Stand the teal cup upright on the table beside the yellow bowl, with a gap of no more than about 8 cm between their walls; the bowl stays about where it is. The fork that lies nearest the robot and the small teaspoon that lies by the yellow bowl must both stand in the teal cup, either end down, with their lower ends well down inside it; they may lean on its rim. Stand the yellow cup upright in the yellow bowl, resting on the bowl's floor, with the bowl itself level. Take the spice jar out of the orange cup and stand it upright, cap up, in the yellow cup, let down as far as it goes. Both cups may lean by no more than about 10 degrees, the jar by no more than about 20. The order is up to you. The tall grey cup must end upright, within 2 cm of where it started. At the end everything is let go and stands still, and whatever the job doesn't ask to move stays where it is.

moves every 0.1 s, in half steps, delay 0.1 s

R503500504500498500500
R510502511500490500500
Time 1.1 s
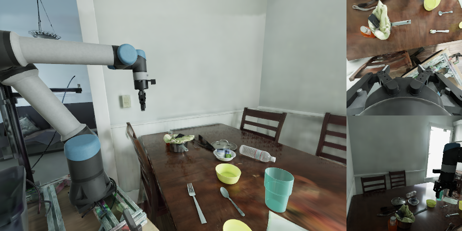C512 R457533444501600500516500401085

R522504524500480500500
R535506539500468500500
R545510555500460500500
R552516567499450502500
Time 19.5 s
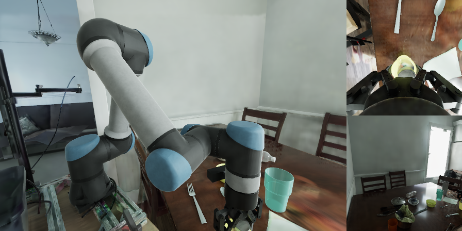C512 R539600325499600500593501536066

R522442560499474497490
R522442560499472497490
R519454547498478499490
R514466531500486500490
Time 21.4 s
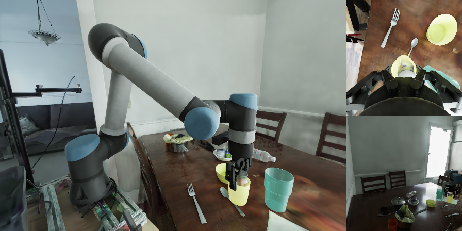C512 R558586367500600500571500571066

R550496742499454502490
R526498704499462502490
R510502636499476502490
R502506561502490501490
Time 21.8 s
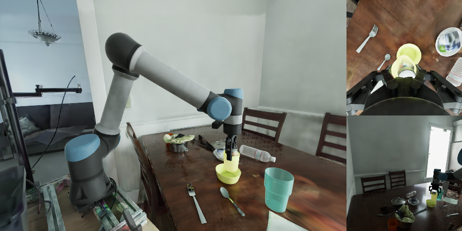C512 R565584405501600500551500586066

R498508514
R498508499
R498506499
R498506499
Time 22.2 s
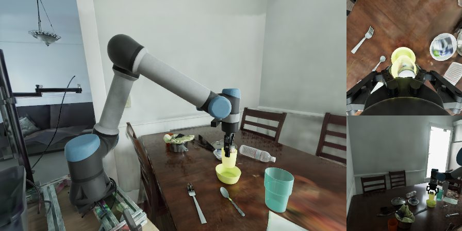C512 R565585407500600501550499587066

R498506499
R498506499
R498504499
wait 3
R500534500
R501592498
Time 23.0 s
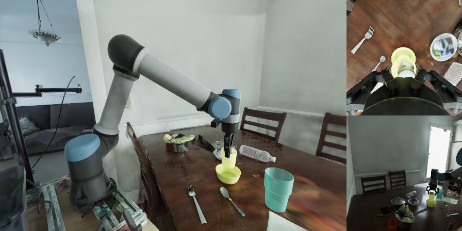C512 R565586407500600501550499587066

R498614499
R498572499
R498520499
hold
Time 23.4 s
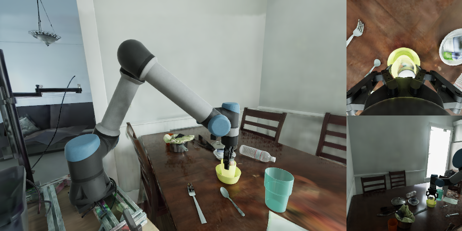C512 R564600407500600501550500587066

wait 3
R500500500
R500502500
R500504500
R500506500
R500508500
R499508502
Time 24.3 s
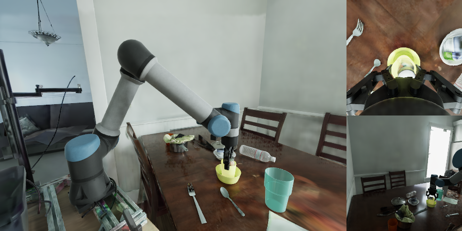C512 R565601407500600500550499587066

R499508502
R499506502
R500506500
R498504499
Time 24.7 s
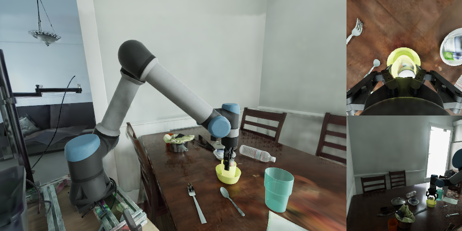C512 R565602407500600500550500587066

R499504502
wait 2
R499502502499498502519
R499502502499498502519
R500502500500500500519
R500500500500500500514
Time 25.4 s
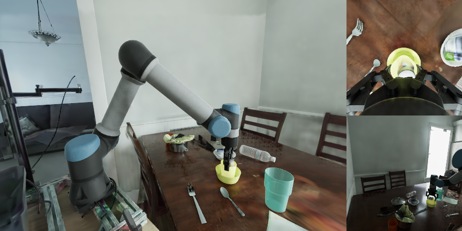C512 R564602407500600500550500587082

R500484500
R500470500
R502434501501504498500
R502408501501506498500
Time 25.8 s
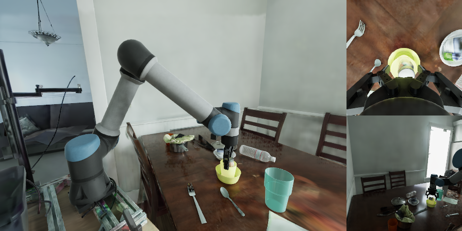C512 R564598407499600500550500587085

R503412499499510497500
R503436499499512497500
R503468499499508497500
R504480500
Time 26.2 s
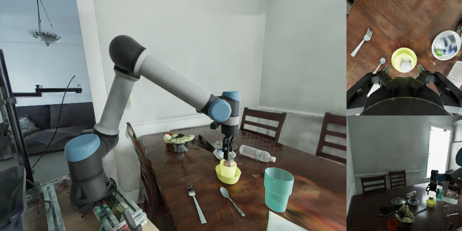C512 R564586407500600500555500583085

R504492500
R503492499
R502494501
R502494501
R502496501
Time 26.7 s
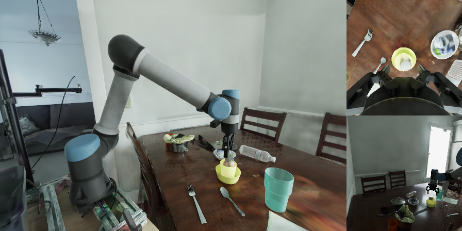C512 R564586407500600500555500583085

R501496498
hold
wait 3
R538492445502510501500
R608478314503534499500
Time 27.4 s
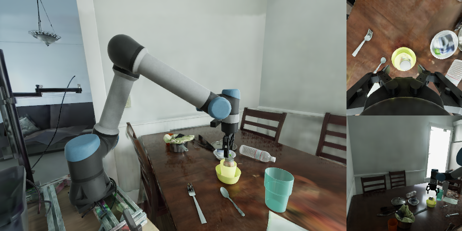C512 R566585405500600500556500583085

R649468188504552497500
R599480263501538498500
R552490332502526501500
R516502434502510501500
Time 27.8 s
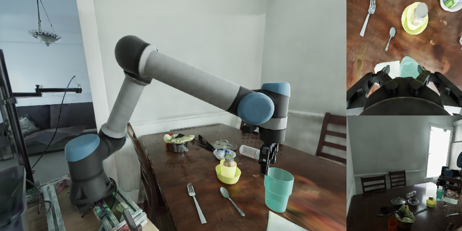C512 R585579364502600501574498567085

R513504451502508501500
R497508501
R499506502
R497506501
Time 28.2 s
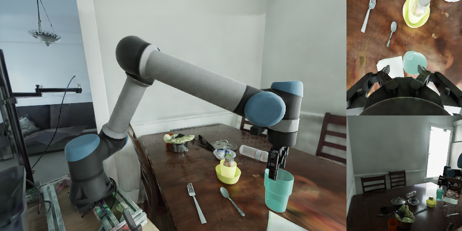C512 R587579358502600501576498565085

R497506501
R500506500
R500504500
hold
hold
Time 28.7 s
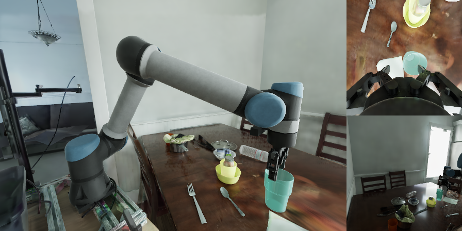C512 R587580358502600502576498565085

hold
R500516500
R497544501
R497554501
R497536501
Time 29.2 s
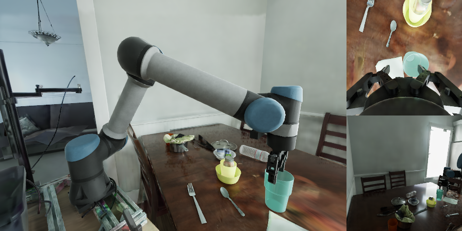C512 R586586358502600502576498565085

R500512500
hold
hold
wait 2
R500502500500500500460
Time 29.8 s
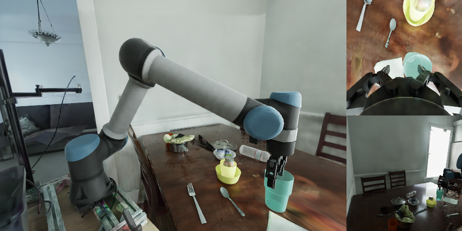C512 R586587358502600502576498565085

R500500500500500500460
R500500500500500500460
R500500500500500500460
R500498500500500500460
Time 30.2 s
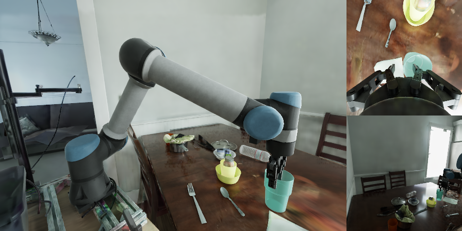C512 R586587358502600502576498565044

R500498500500500500460
R500498500500500500465
R500498500500500500480
R500498500500500500494
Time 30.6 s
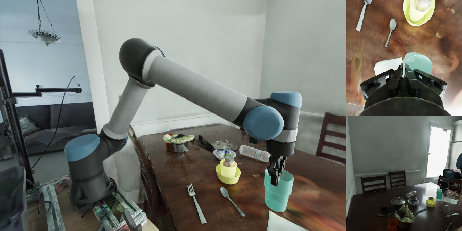C512 R586587358501600502576498565004

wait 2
R500496500
R492476512
R484456523
R486462520
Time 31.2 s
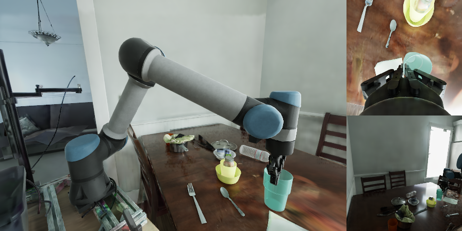C512 R585584360501600502576498565004

R494482508
hold
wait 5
R486506524
R456520568
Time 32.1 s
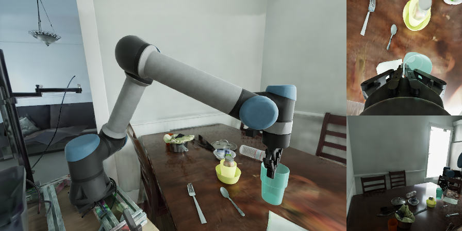C512 R584582361501600502576498565004

R442526583
R463516553
R490504515
hold
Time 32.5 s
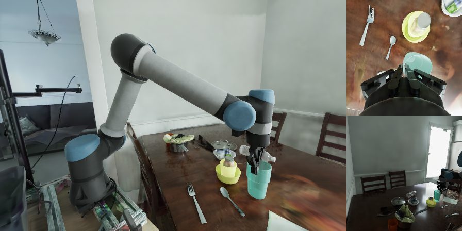C512 R577585372501600502576498565004

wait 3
R500504500
R500506500
R500508500
R500508500
R500510500
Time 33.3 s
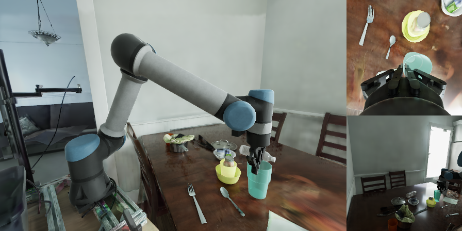C512 R577585372502600502576498565004

R497512501
R497512501
R497510501
R500508500
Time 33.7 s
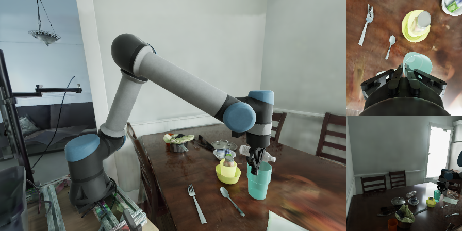C512 R577586372502600502576498565004

R500508500
R500506500
hold
hold
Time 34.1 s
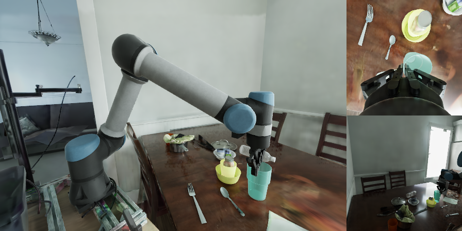C512 R577587372501600502576498565004

hold
R500500500500500500521
R500498500500500500521
R500498500500500500521
R500498500500500500511
